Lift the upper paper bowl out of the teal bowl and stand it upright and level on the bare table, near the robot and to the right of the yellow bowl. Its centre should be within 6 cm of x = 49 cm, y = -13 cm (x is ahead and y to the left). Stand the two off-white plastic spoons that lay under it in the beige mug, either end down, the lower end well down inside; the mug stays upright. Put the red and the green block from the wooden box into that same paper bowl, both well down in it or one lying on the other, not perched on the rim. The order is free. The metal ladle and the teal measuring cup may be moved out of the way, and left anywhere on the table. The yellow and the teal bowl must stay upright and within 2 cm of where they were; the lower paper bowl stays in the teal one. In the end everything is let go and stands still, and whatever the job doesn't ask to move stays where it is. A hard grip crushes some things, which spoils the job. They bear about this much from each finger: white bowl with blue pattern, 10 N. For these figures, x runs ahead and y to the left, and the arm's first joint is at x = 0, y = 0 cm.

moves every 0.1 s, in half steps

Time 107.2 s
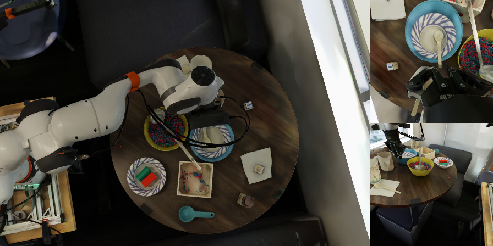C582 R517819302505598483401502485028e402735276

hold
hold
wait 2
R500498500500500500472
R500498500500500500472
R500498500500500500475
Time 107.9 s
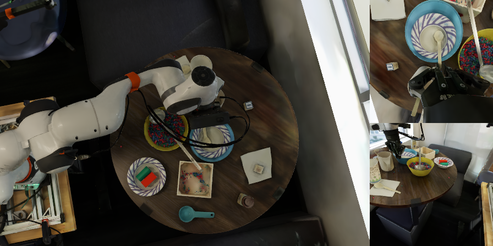C582 R517819302505598483401502485012e402735275

R500498500500500500485
R500498500500500500490
R500498500500500500490
R500498500500500500490
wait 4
R498482500
R498464500
R498430500
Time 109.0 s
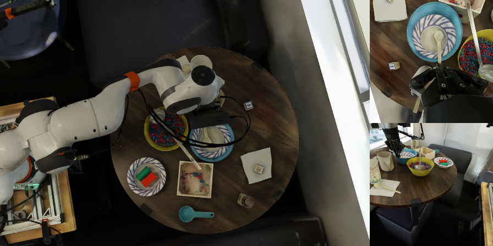C582 R518816302505598483401503486009e402734275

R496402498
R496400504514506501490
R499410508528510500490
R499426514542514501490
R499436512548516502490
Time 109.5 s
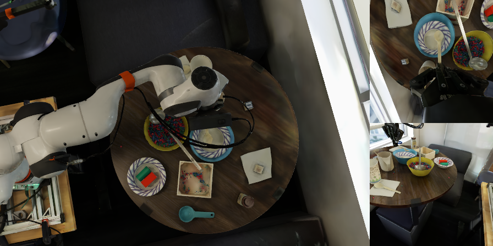C582 R519798303507600495400506493009e400730272

R501440516550518502490
R506440522550516500490
R508442529552516498490
R509442533552516498490
R511442537552516498490
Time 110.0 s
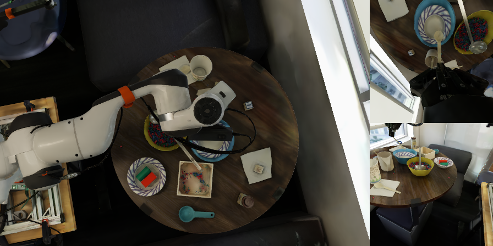C582 R522785307509596526401507507009e398727264

R513442539550518498490
R520446545550518498490
R524450550550518498490
R528460554548518498490
R528470550544518498490
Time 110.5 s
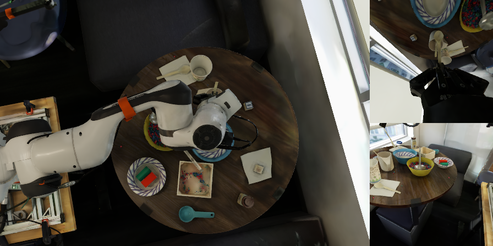C582 R526774315515584552402506519009e398725260

R526482544538516499490
R525494538530514500490
R523504532526512500490
R520508528522510500490
R520512524518508501490
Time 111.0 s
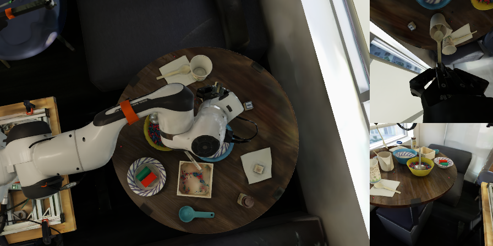C582 R530771321520574564404503527009e398726259

R518512521516506501490
R518510519516506501490
R520510518516506501490
R517510515514506499490
R515510509510504499490
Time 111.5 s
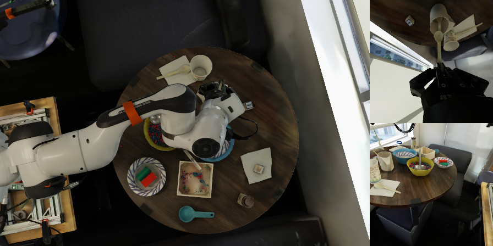C582 R532772324522569569405501530009e399727258

R510510505508504499490
R508510503506502500490
R506510502
R506510502
R506510502
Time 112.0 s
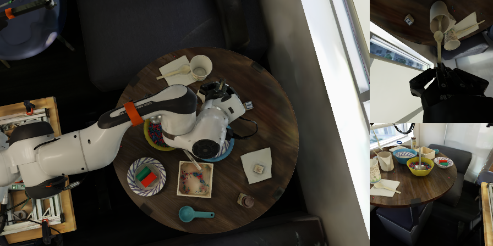C582 R533772325523568570405500531009e400727258

R504508502
R502504500
hold
hold
hold
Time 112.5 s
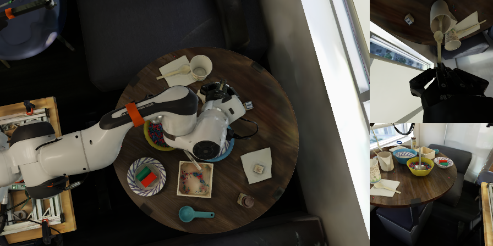C582 R533773325523567571405500531009e400728258

hold
R496522496
R493546491
R491574487
R489588485
R489576487
